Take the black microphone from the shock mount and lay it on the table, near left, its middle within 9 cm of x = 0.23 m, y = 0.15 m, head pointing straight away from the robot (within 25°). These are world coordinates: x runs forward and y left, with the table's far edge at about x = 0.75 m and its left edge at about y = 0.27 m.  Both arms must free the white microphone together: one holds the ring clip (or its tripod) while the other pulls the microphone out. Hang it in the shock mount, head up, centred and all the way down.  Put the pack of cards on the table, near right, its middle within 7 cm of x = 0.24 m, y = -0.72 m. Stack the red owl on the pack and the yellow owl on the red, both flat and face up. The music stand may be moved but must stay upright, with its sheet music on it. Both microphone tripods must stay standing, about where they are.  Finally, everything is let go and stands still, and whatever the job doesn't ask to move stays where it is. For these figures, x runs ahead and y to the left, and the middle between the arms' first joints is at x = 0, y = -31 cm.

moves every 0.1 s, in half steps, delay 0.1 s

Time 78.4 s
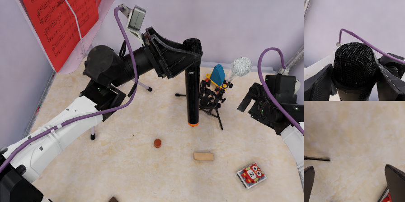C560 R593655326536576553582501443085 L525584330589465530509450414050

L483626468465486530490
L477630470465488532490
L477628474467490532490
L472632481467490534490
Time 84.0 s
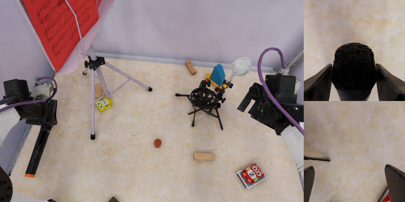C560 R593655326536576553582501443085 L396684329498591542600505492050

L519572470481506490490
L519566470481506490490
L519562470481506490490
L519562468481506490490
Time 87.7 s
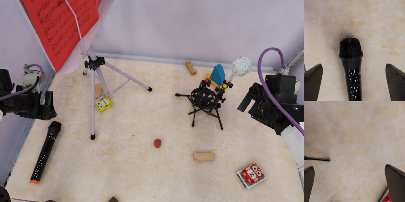C560 R593655326536576553582501443085 L401662331515584552598496479075

L567390547541534472494
L571394547543534471500
L575398549545534471500
L578402552547534473500
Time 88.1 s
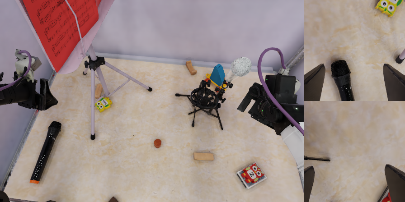C560 R593655326536576553582501443085 L409648337532571563593489465069

L578394558553534472500
L583390562556536474500
L587384561557536472495
L587384559555536472495
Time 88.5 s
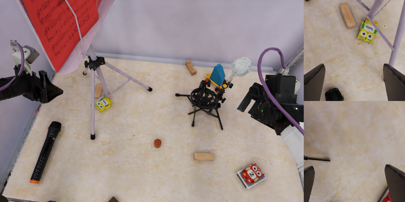C560 R593655326536576553582501443085 L418637343548552570586487451069

L586384557555534472495
L586386555555534472500
L584390554553534472500
L582398550551534471500
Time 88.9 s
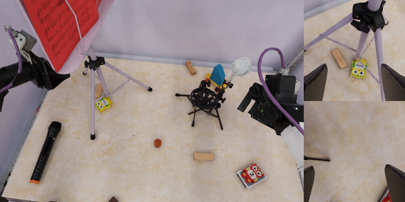C560 R593655326536576553582501443085 L429622351563528573577491437064

L567422541540530476500
L554448537530526479500
L535480531517516486500
L523498524507510491500
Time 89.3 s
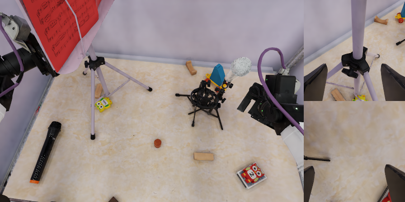C560 R593655326536576553582501443085 L437608355574506568568499426064

L516512518501506494500
L512520517497504494500
L510524517496504496500
L510528517494502497500
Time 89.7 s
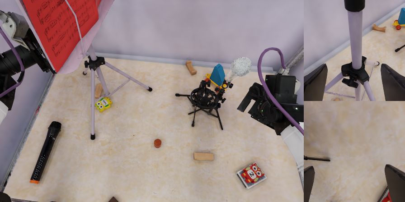C560 R593655326536576553582501443085 L438605355575501566566501425064

L508526515494502497500
L505520512
L501508506
hold
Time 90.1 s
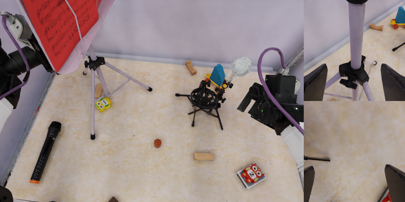C560 R593655326536576553582501443085 L440609357576502565565498424064

L498496500
hold
hold
hold
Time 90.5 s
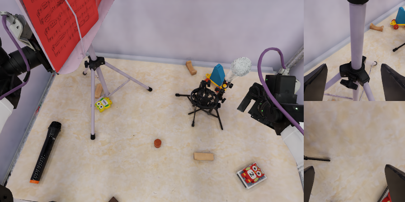C560 R593655326536576553582501443085 L440609358576502565565498424064

L513498509500498500495
L526498517500500500495
L545498532500500500493
L553498543
L545490548
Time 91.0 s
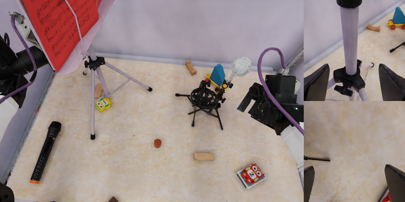C560 R593655326536576553582501443085 L445610359578503563563497422057

L537480542504494502500
L526476536506494501500
L519476532504494502500
L517482526504494502500
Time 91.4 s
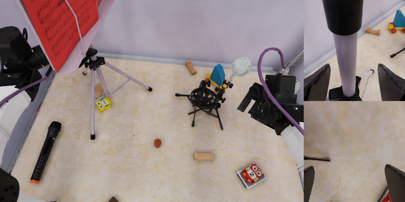C560 R593655326536576553582501443085 L452611364578503563563497422056

L513486525
L510488521
L510484521
L510482521
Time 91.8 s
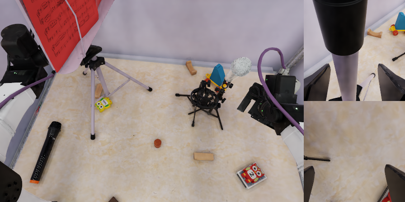C560 R593655326536576553582501443085 L455611367577503564564497423056

L512482519
L507484513
L501486510
L497484506
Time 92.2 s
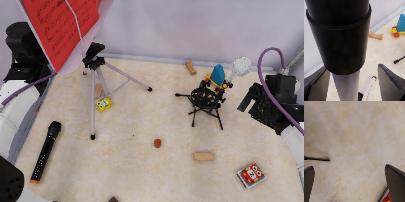C560 R593655326536576553582501443085 L457611369577503564564498423056

L497484506
L497484506
L497484506
L496486504
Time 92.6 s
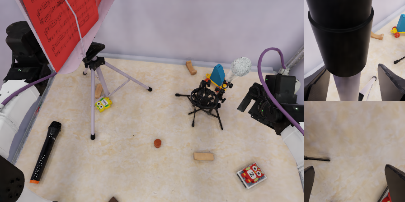C560 R593655326536576553582501443085 L457610369577503564564498423056

L498494502
hold
hold
hold
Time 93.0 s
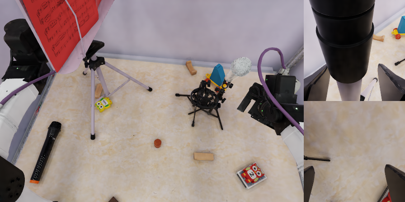C560 R593655326536576553582501443085 L457609370576502565565498424056

hold
hold
hold
L500498500500500500460
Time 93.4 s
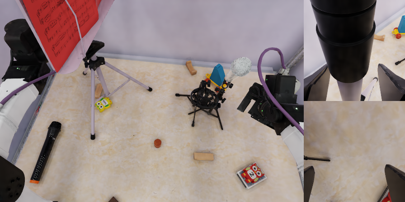C560 R593655326536576553582501443085 L457609370576503565565498424056

L500498500500500500460
L500498500500500500460
L502498500500502500482
L502498498498502498484
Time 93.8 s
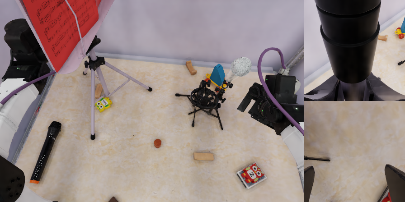C560 R593655326536576553582501443085 L456609370575503566566499425017

L502498498498502498484
L502498498498502498484
L502494498
L502490498
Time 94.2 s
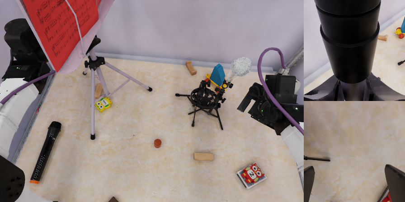C560 R593655326536576553582501443085 L456609371575503566566499425017

L502484496
L502480496
L501474494
L501470494
